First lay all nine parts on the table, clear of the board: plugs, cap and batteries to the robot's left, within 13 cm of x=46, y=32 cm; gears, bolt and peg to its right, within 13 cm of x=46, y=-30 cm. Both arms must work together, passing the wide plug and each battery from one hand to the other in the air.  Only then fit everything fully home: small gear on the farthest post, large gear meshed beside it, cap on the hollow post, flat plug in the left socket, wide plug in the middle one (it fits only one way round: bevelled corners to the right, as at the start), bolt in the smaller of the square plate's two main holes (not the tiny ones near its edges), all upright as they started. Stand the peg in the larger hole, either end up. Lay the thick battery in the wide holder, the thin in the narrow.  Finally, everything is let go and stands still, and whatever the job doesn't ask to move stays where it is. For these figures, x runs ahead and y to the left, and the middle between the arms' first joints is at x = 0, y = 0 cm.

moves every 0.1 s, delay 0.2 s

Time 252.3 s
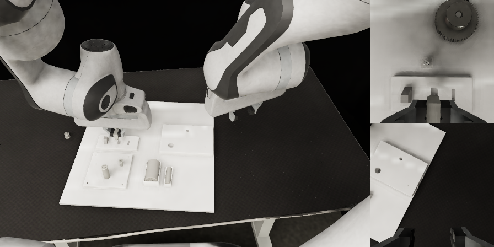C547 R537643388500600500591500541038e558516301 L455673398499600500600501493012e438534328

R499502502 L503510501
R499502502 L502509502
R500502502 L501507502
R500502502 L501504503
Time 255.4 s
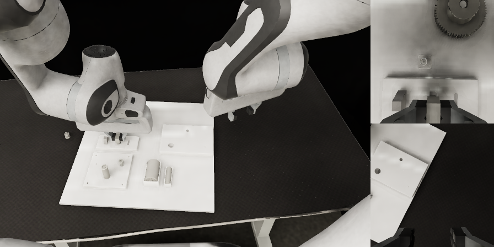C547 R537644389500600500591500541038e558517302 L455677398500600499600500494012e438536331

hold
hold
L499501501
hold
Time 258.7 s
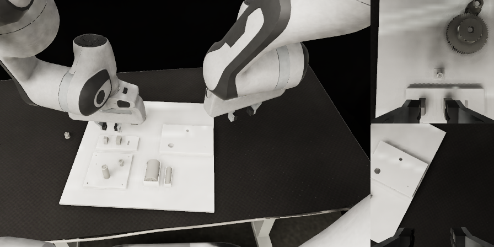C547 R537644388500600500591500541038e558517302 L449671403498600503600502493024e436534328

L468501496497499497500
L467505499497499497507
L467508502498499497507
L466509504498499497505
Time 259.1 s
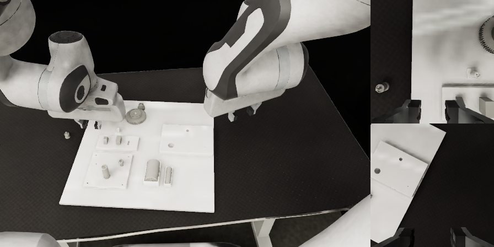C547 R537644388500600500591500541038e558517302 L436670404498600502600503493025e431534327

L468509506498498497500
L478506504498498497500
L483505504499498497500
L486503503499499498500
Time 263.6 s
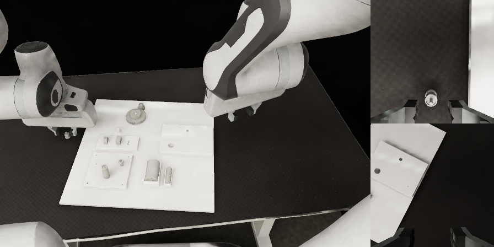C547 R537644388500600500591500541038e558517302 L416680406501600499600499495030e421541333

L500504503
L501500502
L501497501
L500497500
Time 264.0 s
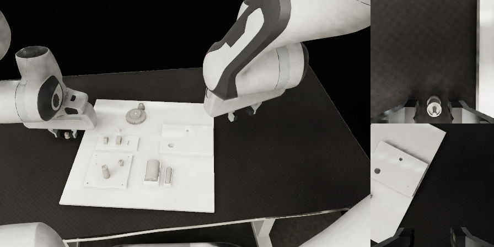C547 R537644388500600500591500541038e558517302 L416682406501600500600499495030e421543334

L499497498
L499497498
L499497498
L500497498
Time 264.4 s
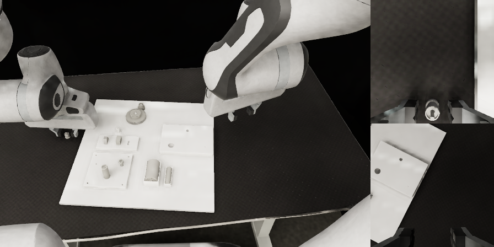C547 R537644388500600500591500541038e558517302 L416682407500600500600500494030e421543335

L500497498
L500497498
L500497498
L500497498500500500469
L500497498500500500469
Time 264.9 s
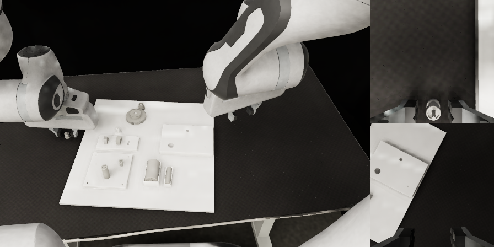C547 R537644388500600500591500541038e558517302 L416682407500600500600500494030e421543335

L500498498500500500485
L500498498500500500488
L500499497499500500488
L500499497499500500488
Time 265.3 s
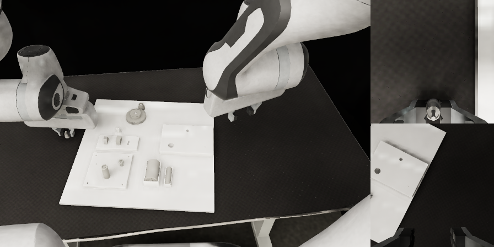C547 R537644388500600500591500541038e558517302 L416682407500600501600500494012e421543334

L504488497
L508477498
L523474500
L537476502
L547482502
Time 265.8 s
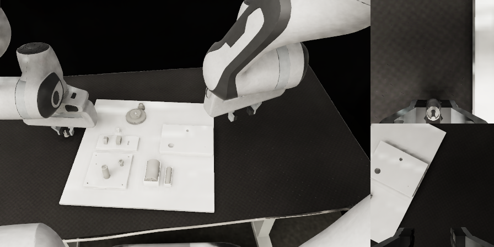C547 R537644388500600500591500541038e558517302 L416679407500600500600500494012e422541333

L553487503
L553491503
L550492504
L548492504
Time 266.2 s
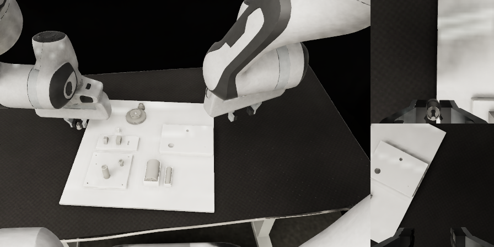C547 R537644388500600500591500541038e558517302 L428673408499600500600501494012e427537330

L544491504
L539492505
L533493505
L523495505
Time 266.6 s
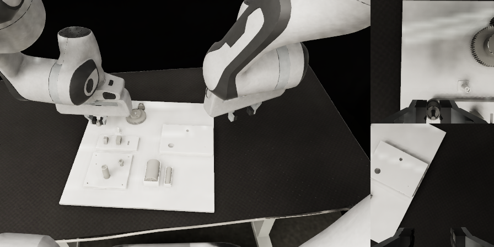C547 R537644388500600500591500541038e558517302 L444670409499600500600501494012e433536330

L518501506
L515505507
L515508507
L515509507
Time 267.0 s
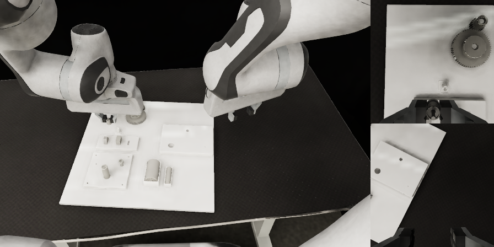C547 R537644388500600500591500541038e558517302 L449669409499600500600501494012e436535329

L515510508
L512513508
L509516508
L506519509
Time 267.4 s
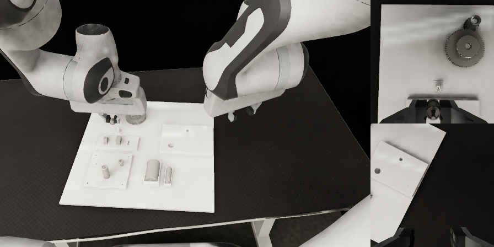C547 R537644388500600500591500541038e558517302 L451669408499600500600501494012e437535329

L505519509
L505517510
L505514512
L505513512
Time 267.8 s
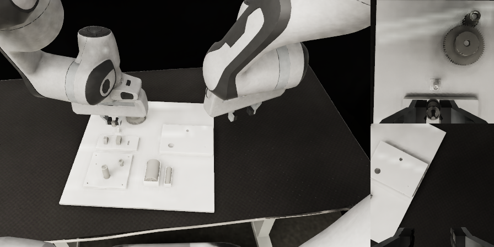C547 R537644388500600500591500541038e558517302 L452671407499600499600501494012e437536330

L505512513
L505511511
L504509508
L502506504
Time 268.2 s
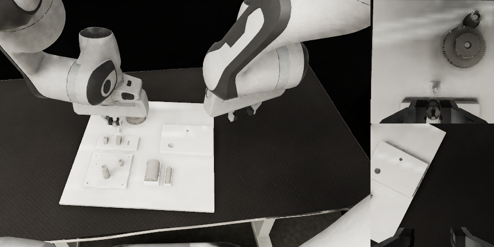C547 R537644388500600500591500541038e558517302 L453672409499600499600501494012e437537331

L500502501
L499498500
L499496499
L500495498
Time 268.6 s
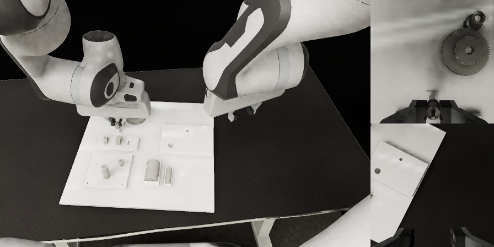C547 R537644388500600500591500541038e558517302 L453675411500600500600500494013e438540334

L500496498
L500496497
L500496497
L500496497
L500496497
L500496497
L500497497
L500498496
L500499496
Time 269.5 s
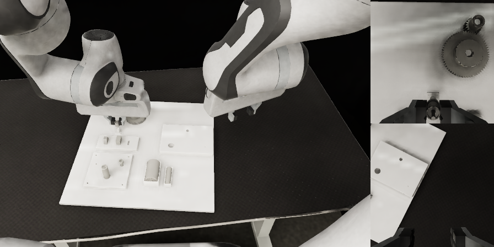C547 R537644388500600500591500541038e558517302 L453674411500600500600500494013e438539334

L500500496
L500500497
hold
hold
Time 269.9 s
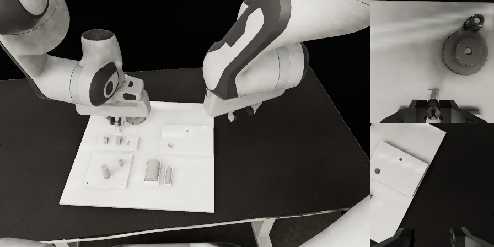C547 R537644388500600500591500541038e558517302 L453674411500600500600500494013e438539333

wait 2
L500502501
L500504501
L500504501
L500505501
L500506501
L500506501
L500506502
L500506502
L500506502
L500506502
L500507502
L500507503
L500506503
L500504503
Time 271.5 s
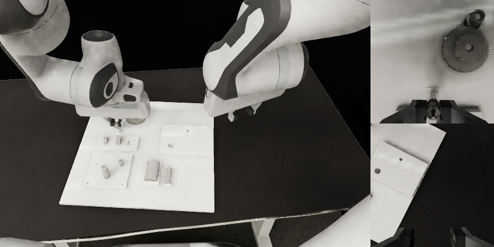C547 R537644388500600500591500541038e558517302 L453675410500600499600500494013e438539333

L500502504
L500501504
L500500504
L500500503
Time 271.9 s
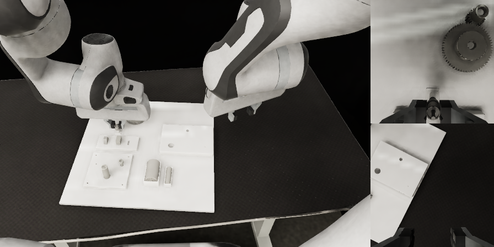C547 R537644388500600500591500541038e558517302 L453676410500600500600500494013e438540334

L500501502
hold
hold
hold
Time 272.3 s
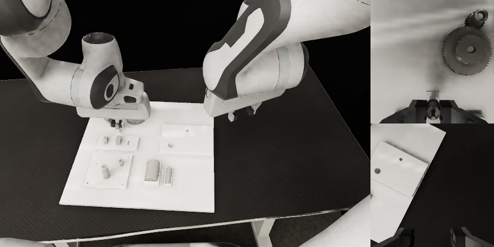C547 R537644388500600500591500541038e558517302 L453676411500600500600500494013e438540334

hold
L500500499
L500501499
hold
L499502500
L499502500
L500504500
L500505500
L500504500
L500503500
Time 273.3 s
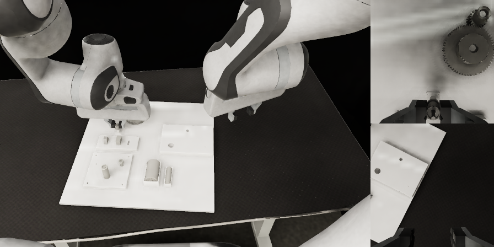C547 R537644388500600500591500541038e558517302 L453677410500600500600500494013e438541335

L500502500
hold
hold
hold
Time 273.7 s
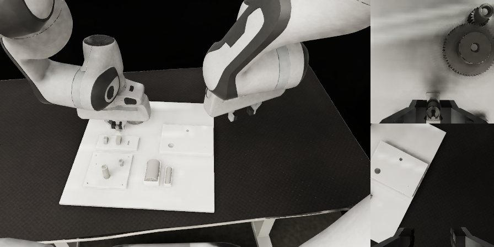C547 R537644388500600500591500541038e558517302 L453678410500600499600500494013e438541335

L500499500500500501514
L500497500500500501513
L500494500500500501513
L500492500
L497479498
L494467495
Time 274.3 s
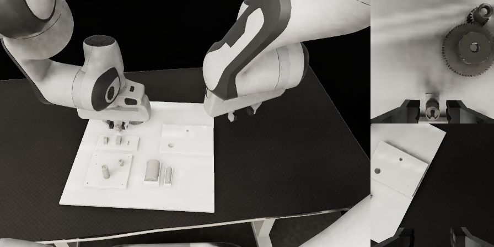C547 R537644388500600500591500541038e558517302 L453678411500600500600500494026e438541335

L484460486499502500500
L474457476499504500500
L465457466498505500500
L472467466498503499500
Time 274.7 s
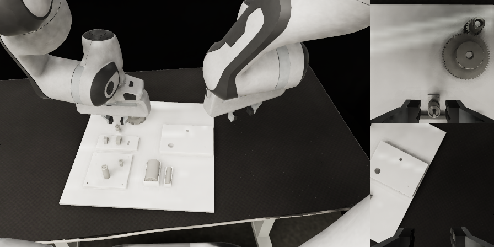C547 R537644388500600500591500541038e558517302 L452673412499600501600501492025e438539333

L473469463498503499506
L474470461498503498506
L472468459498504498505
L479472465498503498500
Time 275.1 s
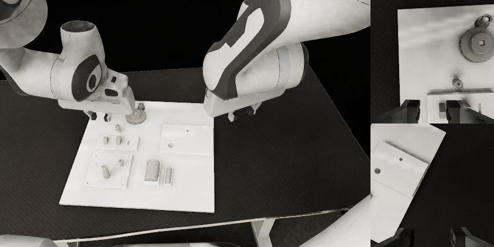C547 R537644388500600500591500541038e558517302 L442666407498600501599502487028e434532326

L477471463498503498500
L476470462498503498500
L473468459498504498500
L479473464498503499500
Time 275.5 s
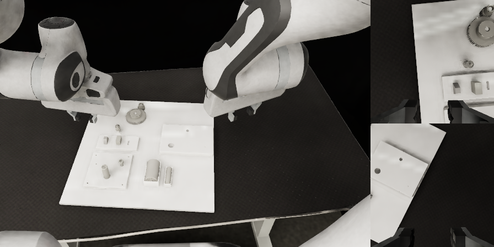C547 R537644388500600500591500541038e558517302 L434660401499600501599502483030e432527319

L477472463498503499507
L478472462498503499507
L478473463498503499505
L479474464499503499500
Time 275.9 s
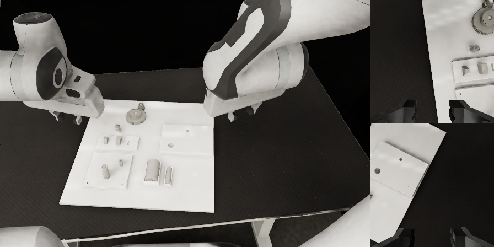C547 R537644388500600500591500541038e558517302 L426655395499600501598502478034e431523311

L487480470
L490482472
L492485473498501499500
L492486474
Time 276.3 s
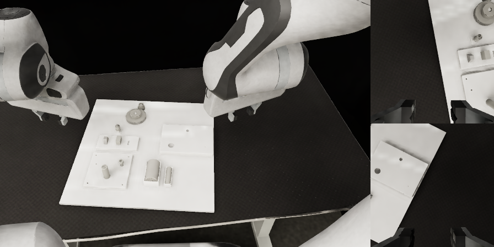C547 R537644388500600500591500541038e558517302 L420649390498600502597502475036e431520304

L492486476
L492486477499500498500
L492487477
L492487477499500498500
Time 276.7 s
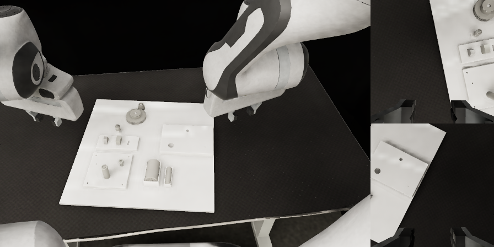C547 R537644388500600500591500541038e558517302 L418647387498600501596502473036e432519301

L493488477
L495489478
L497490480
L499492481
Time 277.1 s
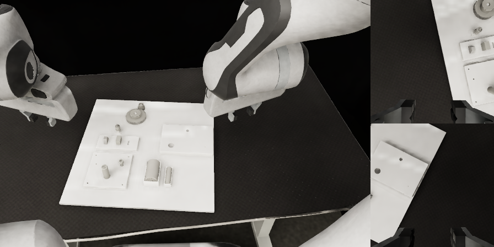C547 R537644388500600500591500541038e558517302 L415646386499600502596501472036e432518299

L500493483
L500493483
L500493483
L500493483
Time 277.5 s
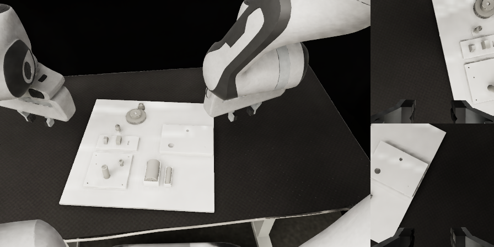C547 R537644388500600500591500541038e558517302 L415645385499600502596502472036e432518298

L500493486
L501493490
L502495495
L503498499
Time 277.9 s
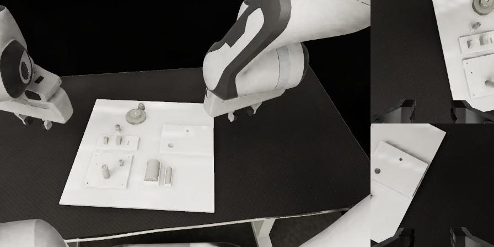C547 R537644388500600500591500541038e558517302 L414644381500600500596500473036e433517295

L502501501
L501503503
L500503503
L499503503
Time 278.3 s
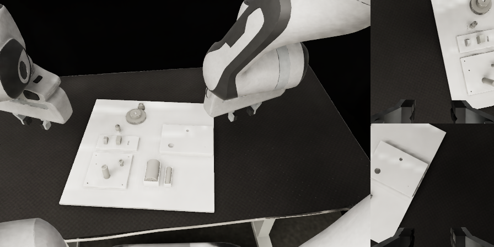C547 R537644388500600500591500541038e558517302 L415643380500600501596500473036e434516293

L499503503
L499503503
L500503503
L500503503
L500503503
L500503503
L500503503
L500502504
L500500504
L500500503
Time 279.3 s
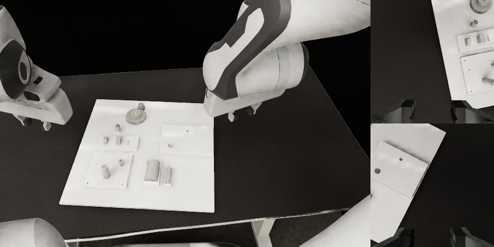C547 R537644388500600500591500541038e558517302 L415643380500600500596500473036e434516293

hold
hold
hold
hold
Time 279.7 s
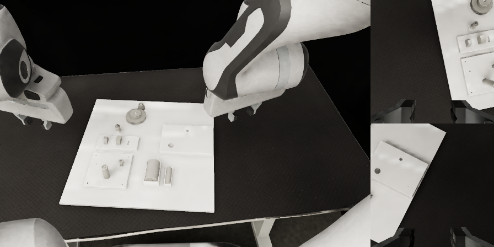C547 R537644388500600500591500541038e558517302 L415644381500600500596500473036e433517294

hold
hold
hold
hold
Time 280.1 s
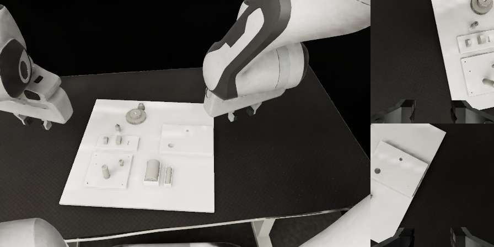C547 R537644388500600500591500541038e558517302 L415644381500600500596500473036e433517294

done
